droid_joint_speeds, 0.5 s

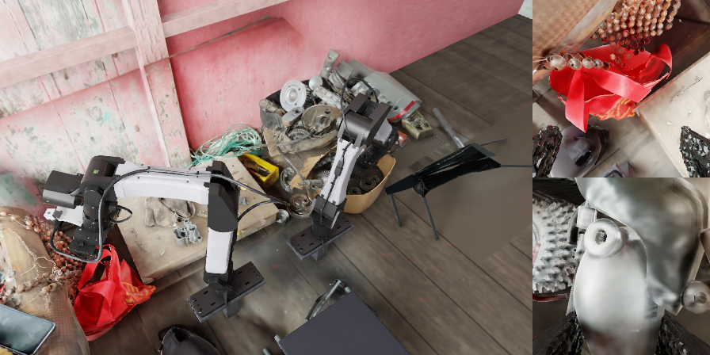R joints -73 108 55 -34 -25 -83, 156 -447 -3, 41 6 -91, 17 -99 1, 50. L joints 56 81 88 -77 2 5, 171 413 254, 21 26 -94, 76 -65 -1, 93. Camera -499 377 1064, 56 -38 -74, -56 -83 0

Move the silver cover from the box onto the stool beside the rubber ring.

[-0.22, -0.18, 0.03, -0.47, -0.02, -0.28, 0.90, 0.00, 0.00, 0.00, 0.00, 0.00, 0.00, 0.00]
